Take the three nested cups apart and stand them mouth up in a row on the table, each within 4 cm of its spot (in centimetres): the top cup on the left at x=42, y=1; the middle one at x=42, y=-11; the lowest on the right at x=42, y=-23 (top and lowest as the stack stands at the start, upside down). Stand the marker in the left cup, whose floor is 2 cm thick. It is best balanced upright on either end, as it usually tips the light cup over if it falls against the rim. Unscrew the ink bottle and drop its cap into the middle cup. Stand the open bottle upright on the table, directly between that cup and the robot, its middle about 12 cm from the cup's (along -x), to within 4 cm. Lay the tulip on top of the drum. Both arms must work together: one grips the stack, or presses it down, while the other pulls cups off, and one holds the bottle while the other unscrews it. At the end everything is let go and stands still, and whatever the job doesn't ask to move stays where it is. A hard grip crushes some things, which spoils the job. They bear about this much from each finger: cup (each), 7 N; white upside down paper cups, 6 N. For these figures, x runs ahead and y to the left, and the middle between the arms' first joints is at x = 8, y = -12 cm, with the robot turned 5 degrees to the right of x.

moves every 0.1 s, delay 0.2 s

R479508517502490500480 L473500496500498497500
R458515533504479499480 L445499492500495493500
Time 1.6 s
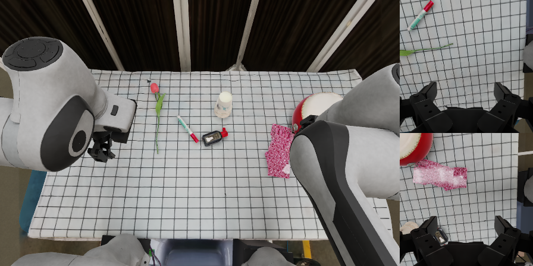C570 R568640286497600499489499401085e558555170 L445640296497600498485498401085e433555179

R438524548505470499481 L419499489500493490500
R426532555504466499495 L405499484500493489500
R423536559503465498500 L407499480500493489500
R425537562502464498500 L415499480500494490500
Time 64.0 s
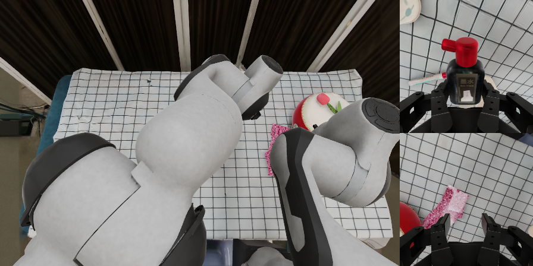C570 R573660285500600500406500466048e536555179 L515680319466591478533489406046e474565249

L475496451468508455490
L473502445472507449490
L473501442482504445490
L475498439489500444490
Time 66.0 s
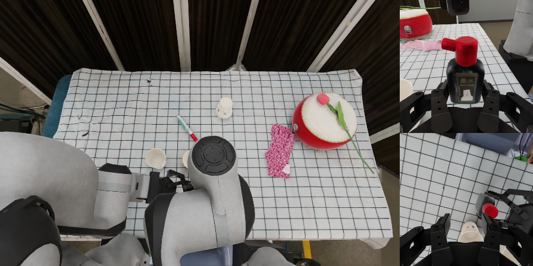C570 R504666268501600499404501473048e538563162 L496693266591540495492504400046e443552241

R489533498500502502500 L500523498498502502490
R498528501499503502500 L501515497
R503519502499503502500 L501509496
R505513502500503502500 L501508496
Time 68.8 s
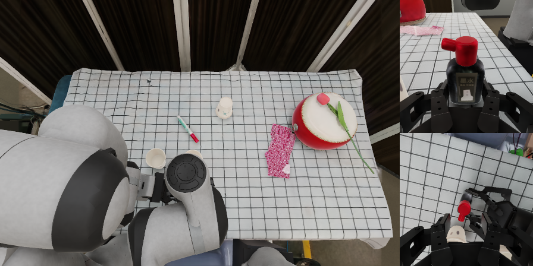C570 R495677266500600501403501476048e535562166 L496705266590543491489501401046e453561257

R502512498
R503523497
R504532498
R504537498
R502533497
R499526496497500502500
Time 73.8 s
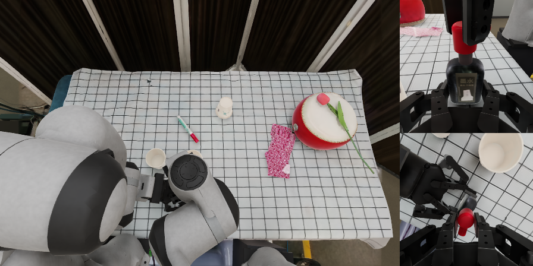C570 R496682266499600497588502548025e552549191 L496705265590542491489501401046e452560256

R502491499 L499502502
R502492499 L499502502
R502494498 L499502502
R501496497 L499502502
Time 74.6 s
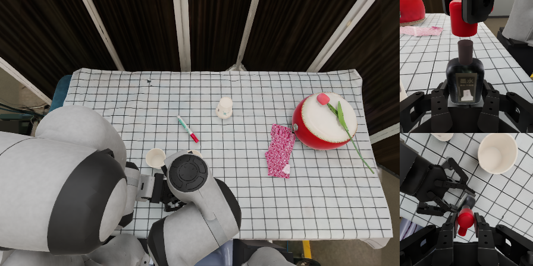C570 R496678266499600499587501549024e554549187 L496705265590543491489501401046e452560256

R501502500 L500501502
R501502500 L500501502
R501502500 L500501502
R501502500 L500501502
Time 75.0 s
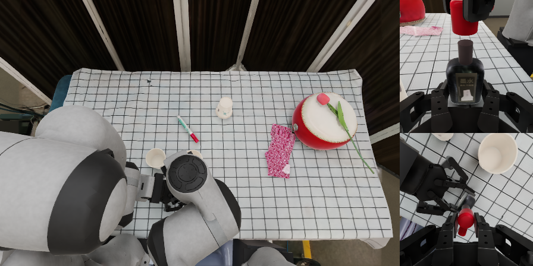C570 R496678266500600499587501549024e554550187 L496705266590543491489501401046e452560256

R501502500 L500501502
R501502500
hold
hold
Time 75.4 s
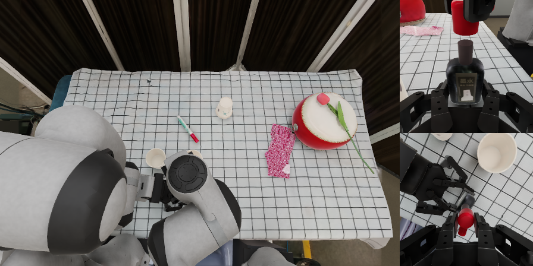C570 R496679266500600499587501549024e554549187 L496705266590543491489501401046e452560256

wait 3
R498502523
R498503545
R496504564
R491506576497501502490
R487511577495501503490
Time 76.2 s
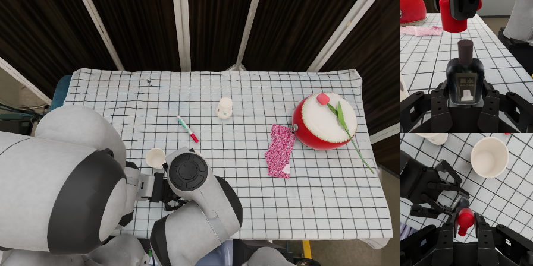C570 R499678273502600503587497550024e552549192 L496705266590543491490501401046e452560256

R484515575495501503490
R484524554495501503490
R484531535495501503490
R486533517496501503490
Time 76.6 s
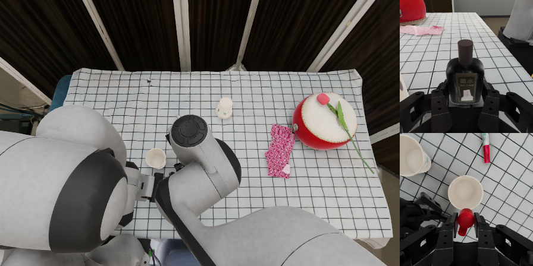C570 R499679294503600503587496549024e549549209 L496705266590543491490501401046e452560256

R489530508497500503490
R491521505498500502490
R493513506
R495507507
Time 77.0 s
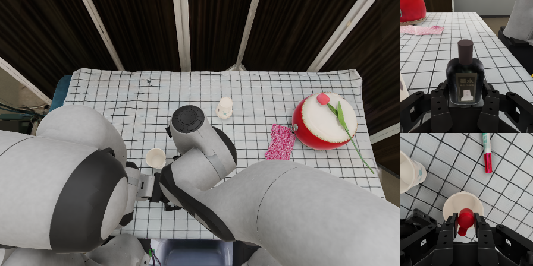C570 R496688296501600500587499549024e549550222 L496705266590543491490501401046e452560256

R495504507
R495503507
R495503507
R495503507
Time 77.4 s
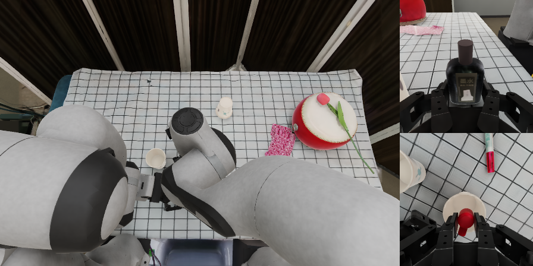C570 R496688296501600500587499549024e549551224 L496705266590543491490501401046e452560256

R495503507
R496503505
R497503503
R498501500
hold
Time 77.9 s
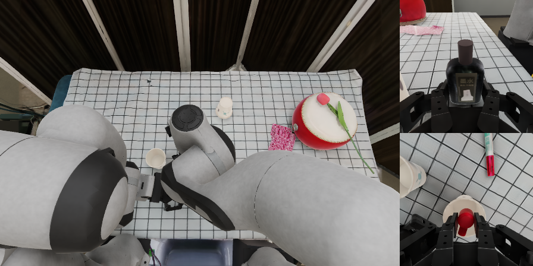C570 R495689298500600499587500549024e549551226 L496705266590543491490501401046e452560256

R500498498
R500498498
R500498498
R501498499
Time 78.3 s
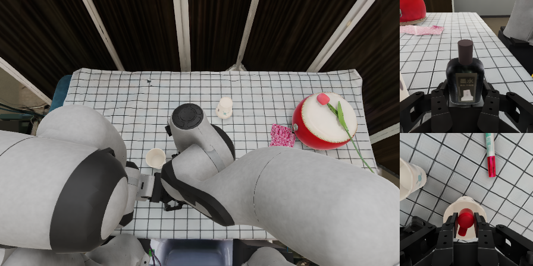C570 R495690298500600498587501549024e549551227 L496705266590543491490501401046e452560256

R502498499
R502498499
R502498500
R502498499
R502498499
R502498499
R502498499
R502498499
R502498499
R502498499
R502499499
R502500498
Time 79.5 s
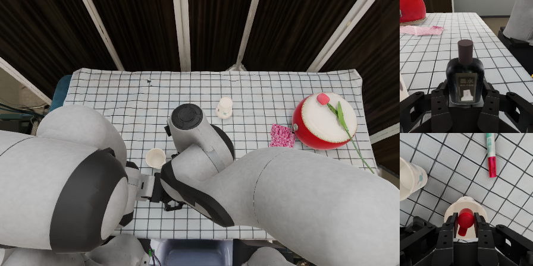C570 R495689299500600499587501549024e549551227 L496705266590543491490501401046e452560256

R502500498
R502501498
hold
hold
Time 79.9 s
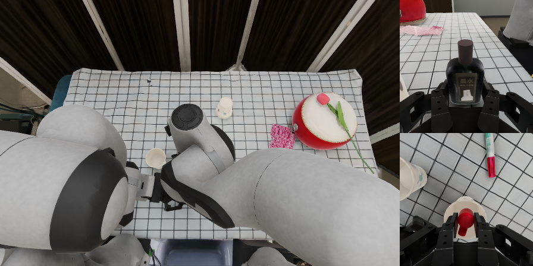C570 R495689298500600499587500549024e549551227 L496705266590543491490501401046e452560256

hold
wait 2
R499500500500500501518 L500500500500500500518
R499500500500500501518 L500500500500500500518
R499500500500500501518 L500500500500500500518
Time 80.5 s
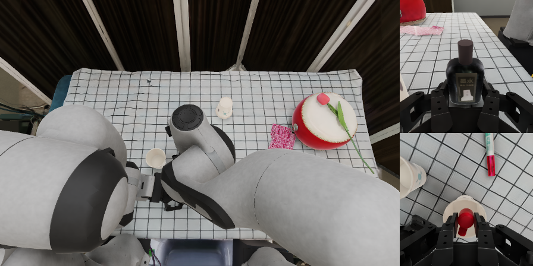C570 R495689298500600499587500549024e549551227 L496705266590543491490501401046e452560256

R499500500500500501511 L500500500500500500512
hold
hold
hold
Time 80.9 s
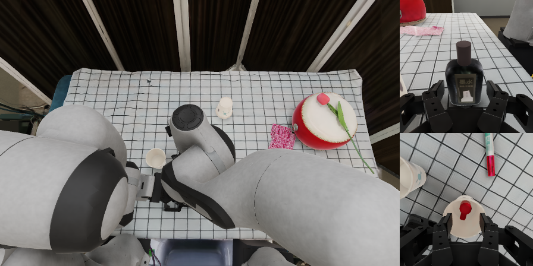C570 R495689298500600499587500549042e549551226 L496705266590542491490501401064e452560256

hold
hold
hold
hold
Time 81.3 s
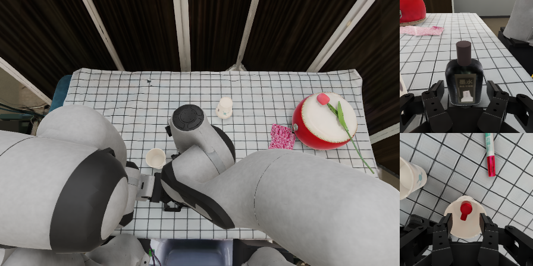C570 R495689298500600499588501548042e549551226 L496705266590542491490501401064e452560256

hold
hold
R501474501500502500500 L497490500
R501449501499504500500 L493481500
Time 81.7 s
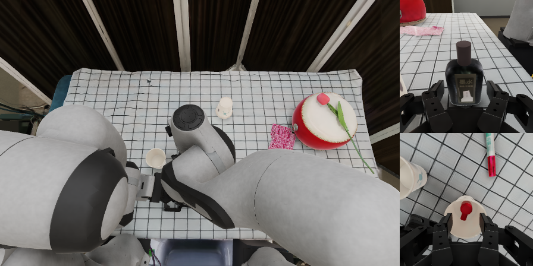C570 R495689298499600499587501549042e549551226 L496705266590542491490501401064e452560256

R507447505495520501540 L490470500
R511453509492534502540 L486460499
R515472514487549504540 L482445500
R517491517483559505530 L479433501
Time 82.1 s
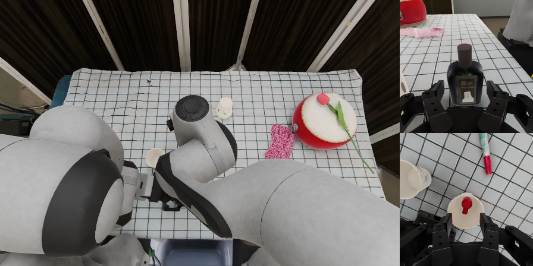C570 R496677298496600496594505535055e550549218 L495702267590542491489502401064e448557251

R518502519479564505518 L476420507
R516506521477565505506 L475412512
R512508522475565506500 L466415520502497506500
R509510524473565506500 L457423526503497513500
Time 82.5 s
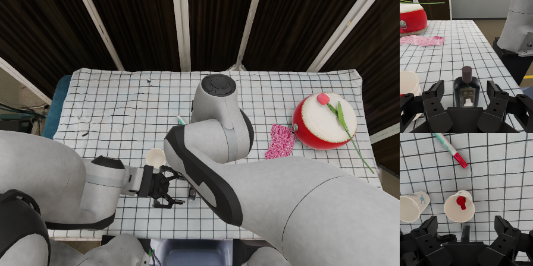C570 R504674302486598487596510474085e551549216 L489685269590542487487499401064e436550229

R509510524471565506500 L443441531504497525500
R509510525470565506500 L433455536505496534500
R510510525468563506500 L427465540506496539500
R510509525467562506500 L424469544506496541500
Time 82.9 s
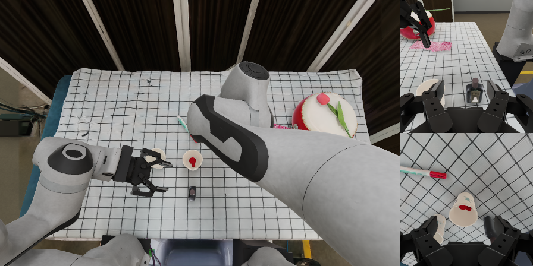C570 R509675305471594481564505423085e554549221 L476667277584553489487500401064e427549200

R511509525465561506500 L431474540504497537500
R511508525464561507500 L439478537503497533500
R512508525462559508500 L454485528502497525500
R513509525461558509500 L466490520501497519500
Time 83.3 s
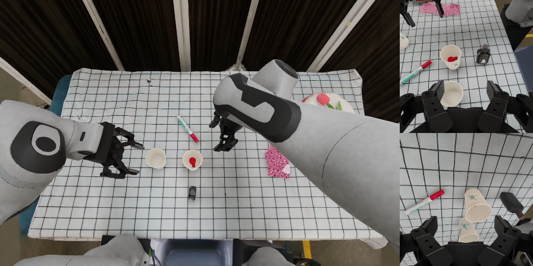C570 R515676311450584481497477403085e558551228 L453657290557582494488501401064e432553186

R513509525460557510500 L478496513500497513500
R514509525459556511500e515513531 L485499508500497509500
R514509525458554513500 L489501506500497506500
R514510524457553514500 L490501505500497505500
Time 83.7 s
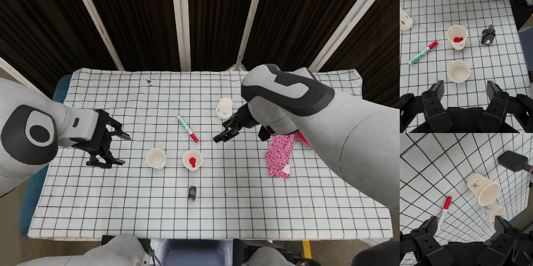C570 R519676316435575488453448428085e562552232 L447654293546588495488501401064e435553186

R513511524457551516500 L490501505500497505500
R512512523456550517500 L490501505500497505500
R513513520456548520500 L493501505500498504500
R516512519455548522500 L496500503
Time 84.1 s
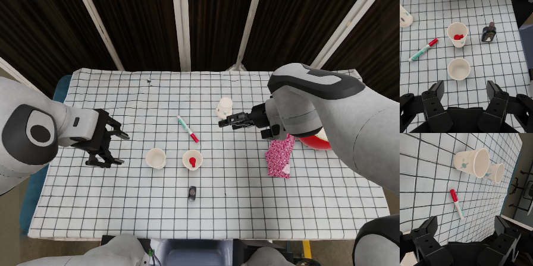C570 R525676323421561505439421495085e566554236 L445654294544590496489501401064e435553186

R518512518456547525500 L498500502
R519512518456546526500
R518511518457544529500
R518511518458543531500
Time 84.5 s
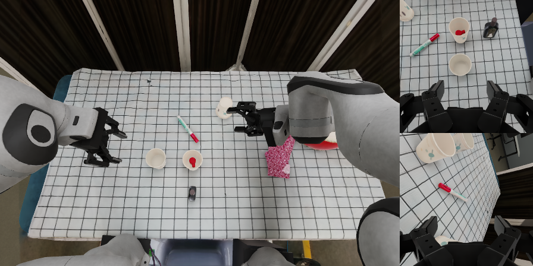C570 R530677329417550522464420547085e569555239 L444654294542591497491501400064e435553186

R517511519460542534500
R518511519461541536500
R517512519464539539500
R517514520466538540500
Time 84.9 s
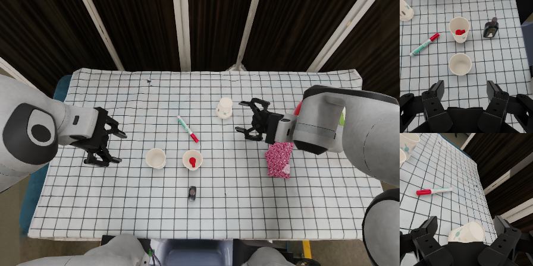C570 R537677335421538548524447582085e571556240 L444654295542591496491500400064e435552186

R510522521474531538500
R503530522481524535500
R491543525492514530500
R483554527500507526500
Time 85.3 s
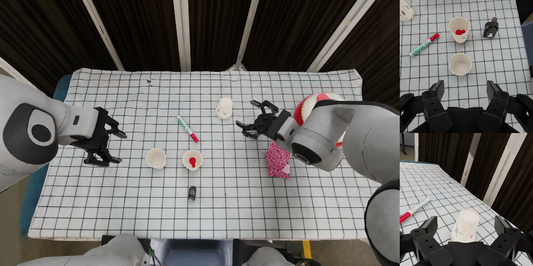C570 R542679340431528567565485574085e574559245 L444654295542591496491500400064e435552186

R481557529504502521500
R483558531507500516500 Le505500501
R488548527506500512500 Le505500501
R492536523505500509500
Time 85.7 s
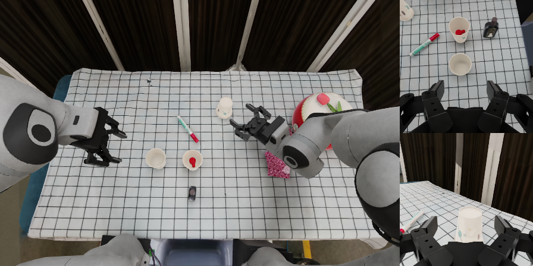C570 R537690344431513571571498570085e580569256 L444654295542591496491500400064e435552186

R495523517503500506500
R497514512502500504500
R498509509501499503500
R498507507501499503500
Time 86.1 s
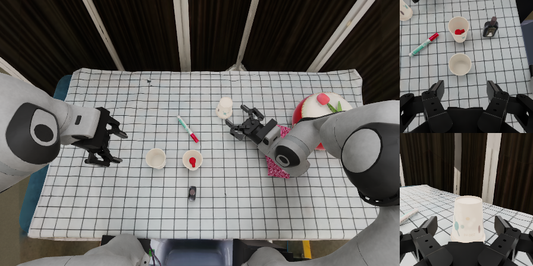C570 R536697348431508572572499570085e584579265 L444655295541591496490500401064e435552186

R498508506501499503500 L502499500
R497509505501499503500 L503499500
R497509504500499503500 L502499499
R497509503
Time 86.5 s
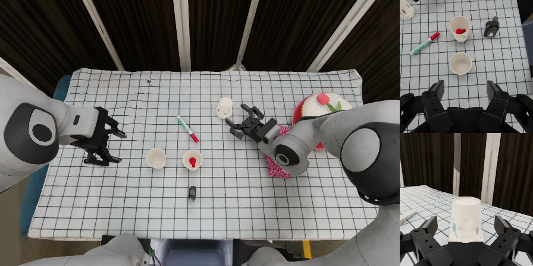C570 R536697349431507572572499570085e585580266 L444654295541591497491500400064e436552186

R498507501
R499504500
hold
R499498498
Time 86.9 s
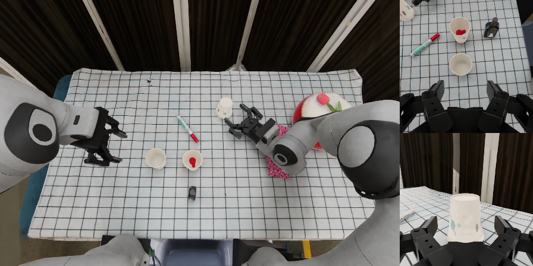C570 R535699350431505572572501569085e585583267 L444654295542591497491501400064e436552187

R500496498
R501496498
R501497498
R501497499
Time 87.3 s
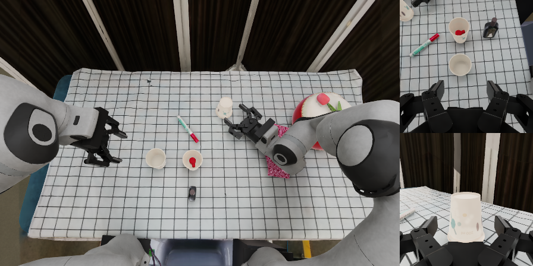C570 R535700350430505571571501570085e586584268 L444654294542591496490500400064e436552187

R501497499
R500497499
R500497499
R491497508
R482498517
R475500525
R471503531
R473507530
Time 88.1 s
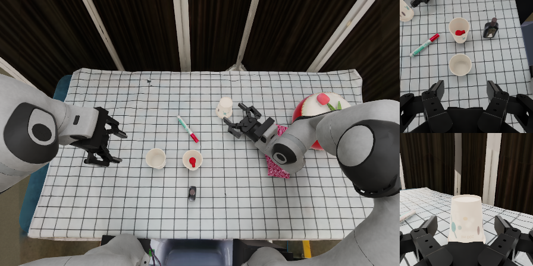C570 R533699351429504571571500571085e585584268 L444654295542591496490500400064e436552187

R476511527
R483514521
R488516516498503500500
R493516512498503500500
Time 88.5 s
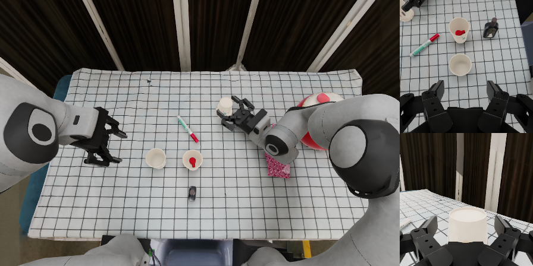C570 R526696358428504569569500572085e582584269 L444654295542591496490500400064e436552187

R495516509499503500500
R496515508499503500500
R496514507499503500500
R496513507499503500500
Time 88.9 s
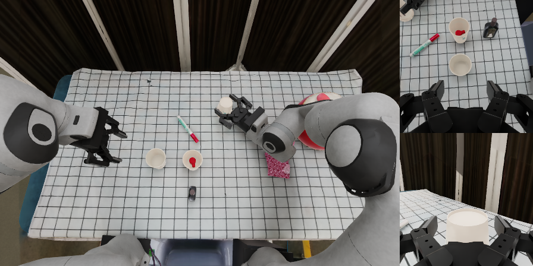C570 R525697359428504569569500572085e581585270 L444654295542591496490500400064e436552186

R496513507499503500500
R495512506
R496510504
R498506503
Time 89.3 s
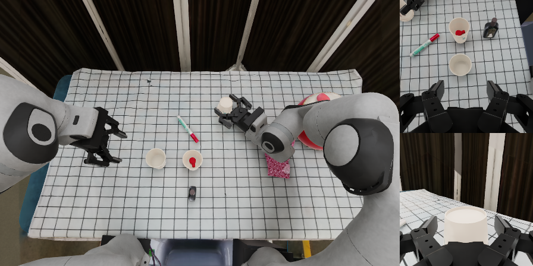C570 R524698361429504571571501571085e581586271 L444654295542591496490500400064e436552186

R500502501
R502499500
R502497499
R502497499
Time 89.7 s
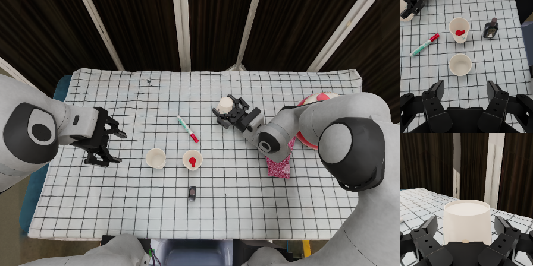C570 R523701362430505571571501570085e581588272 L444654295542591496490500400064e436552186

R502497499
R502497499500500500470
R502497499500500500470
R502497499500500500472
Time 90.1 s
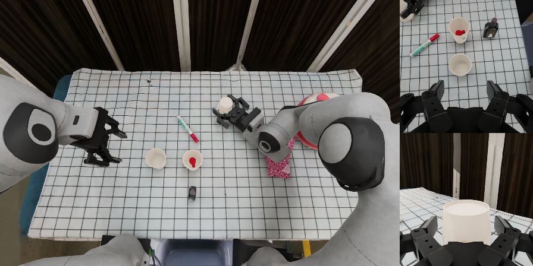C570 R523701362430505571571501570084e581588272 L444654295542591496490500400064e436552186

R502497499500500500487
R502497499
R502497499
R501497498
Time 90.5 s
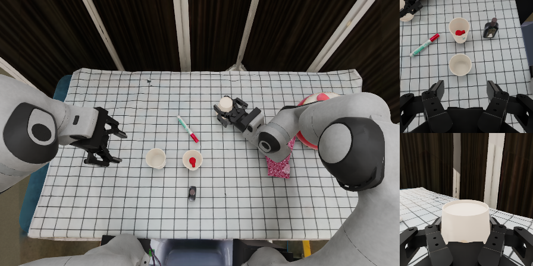C570 R524701362430505571571500570056e581588272 L444654295542591496490500400064e436552186

R501497498
R500498498
R500499498
R500499497
R500500497
R500500497
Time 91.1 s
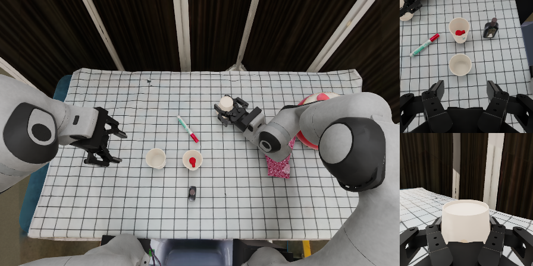C570 R524700362430504571571500570056e581588272 L444654295542591496490500400064e436552186

R499500497
R499499498
R499490499
R500481500
R500466500
